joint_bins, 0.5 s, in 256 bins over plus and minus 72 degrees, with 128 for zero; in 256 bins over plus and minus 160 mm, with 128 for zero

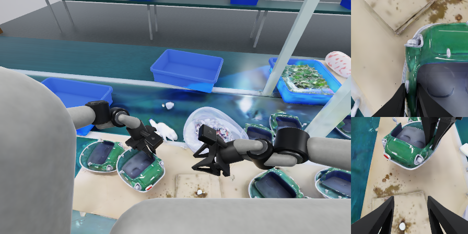R joints -29 71 -66 -136 28 18 -21, 330 -6 182, 10 78 -62, 98 -17 -6, 40. L joints -40 54 -59 -92 -10 -25 -66, 406 144 101, -27 -39 -88, -74 67 -7, 14. Torso joints 664. Base. Camera 62 58 651, 70 0 -72, 0 -100 0

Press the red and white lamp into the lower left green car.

122 127 122 132 130 125 129 119 129 111 132 144 107 87 112 0 128 128 128 128
